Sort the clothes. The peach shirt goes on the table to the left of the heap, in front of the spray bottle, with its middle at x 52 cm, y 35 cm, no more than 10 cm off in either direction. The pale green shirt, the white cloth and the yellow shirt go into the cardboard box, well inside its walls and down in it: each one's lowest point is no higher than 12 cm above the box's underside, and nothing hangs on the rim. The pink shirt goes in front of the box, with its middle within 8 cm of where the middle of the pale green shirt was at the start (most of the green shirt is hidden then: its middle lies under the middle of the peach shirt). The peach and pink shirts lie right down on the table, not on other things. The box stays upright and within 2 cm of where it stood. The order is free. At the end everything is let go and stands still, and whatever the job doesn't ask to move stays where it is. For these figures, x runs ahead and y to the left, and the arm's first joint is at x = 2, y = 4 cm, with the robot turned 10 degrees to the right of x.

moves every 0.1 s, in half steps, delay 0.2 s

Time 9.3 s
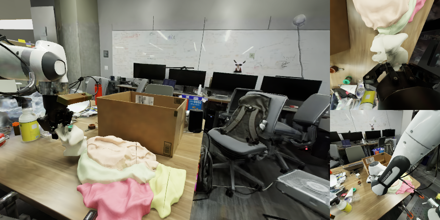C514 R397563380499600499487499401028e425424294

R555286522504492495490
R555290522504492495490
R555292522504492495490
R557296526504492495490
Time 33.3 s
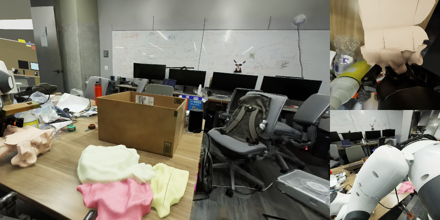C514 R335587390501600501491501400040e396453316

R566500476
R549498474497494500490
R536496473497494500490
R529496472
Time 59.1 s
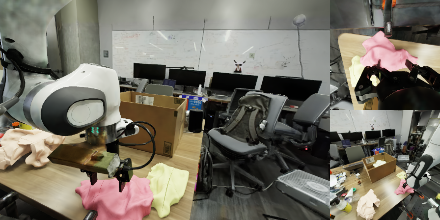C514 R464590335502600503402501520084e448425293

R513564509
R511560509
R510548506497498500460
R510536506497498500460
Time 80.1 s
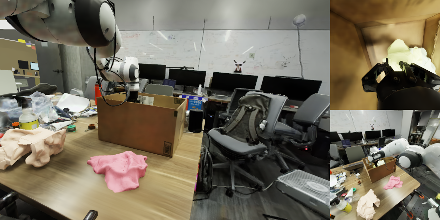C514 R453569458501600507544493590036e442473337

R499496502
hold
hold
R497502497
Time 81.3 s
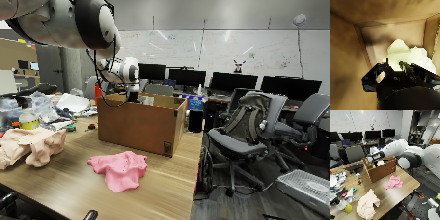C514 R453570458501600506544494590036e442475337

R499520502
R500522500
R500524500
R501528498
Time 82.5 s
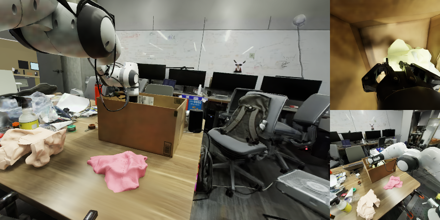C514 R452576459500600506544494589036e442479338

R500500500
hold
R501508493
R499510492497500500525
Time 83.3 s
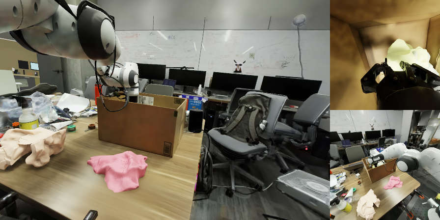C514 R452576459500600506544495589051e442480339

R502494504
R500492506
R499492504
R500494503
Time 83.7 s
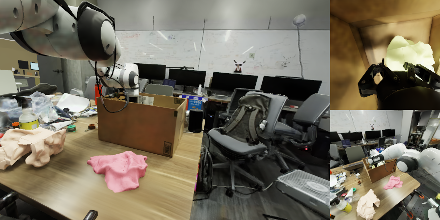C514 R452577459500600506544495589061e442481339

R500494500
R500496497
R500496494
R500498494
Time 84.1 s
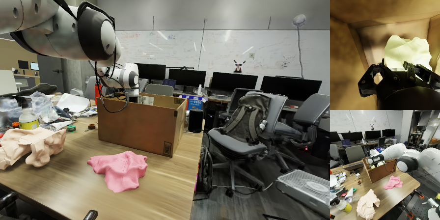C514 R452576460500600507544493589061e442481339

R498498493
R500500494
R500500494
hold
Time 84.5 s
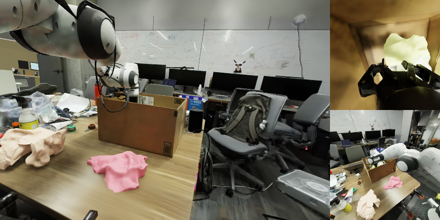C514 R452576460500600507544493589061e442480339

hold
hold
hold
R500480500
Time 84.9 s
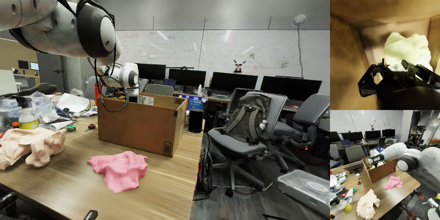C514 R452576459500600507544494589061e442479338

R498462499
R498424496
R498394490
R494362482
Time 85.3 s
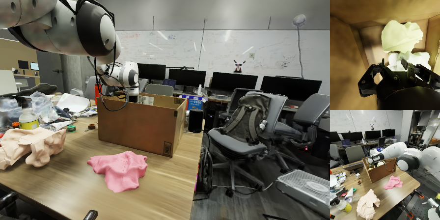C514 R452572460500600508544492589061e442476338

R493340475
R492330469
R495328466497500500500
R497334460496500499523
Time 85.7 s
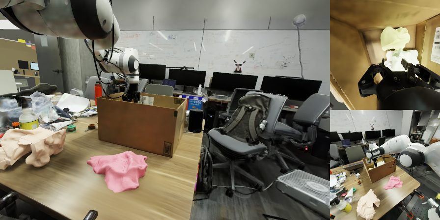C514 R452551460500600509545491589061e441466334

R498340453494500500523
R499360449492500501521
R502378449490498499512
R503408457490498499500
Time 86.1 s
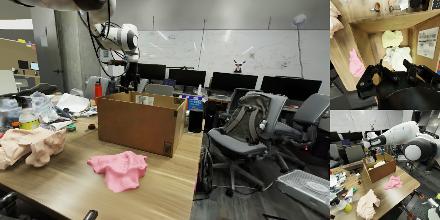C514 R452522454500600509545492589083e441454328

R503434466492500501500
R503464481
R504486493
hold
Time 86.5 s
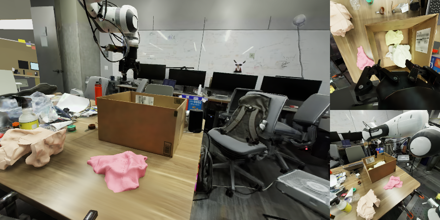C514 R452511449500600506545495589084e441449325

R502502501
R502502504
R502502504
R501500508
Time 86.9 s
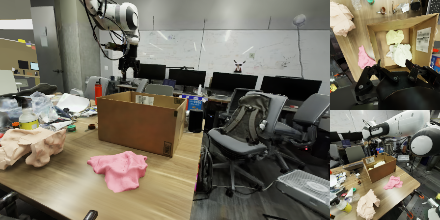C514 R452511448500600505545496589084e441449325

R502502510
R502502510
R501502508
R500502506
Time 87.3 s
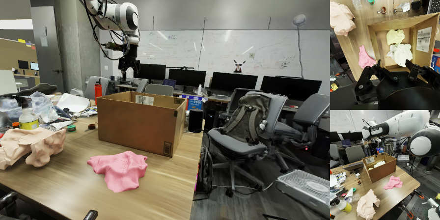C514 R452511448500600504545496589084e441450325

hold
hold
hold
R501498496
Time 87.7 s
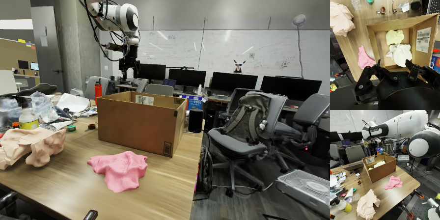C514 R452512449500600505545496589084e441451326

hold
hold
hold
hold
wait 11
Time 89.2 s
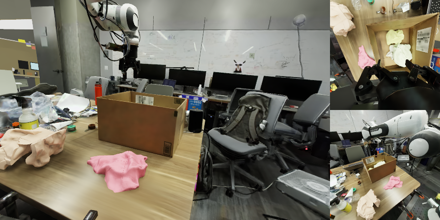C514 R452511449500600504545496589084e441451326

hold
hold
R502502504
R500500506
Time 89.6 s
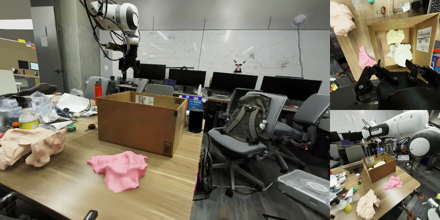C514 R452511448500600504545496589084e441450326

R500500506
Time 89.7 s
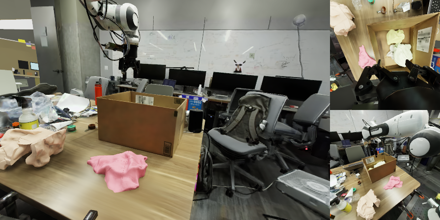C514 R452511448500600504545496589084e441450326

done
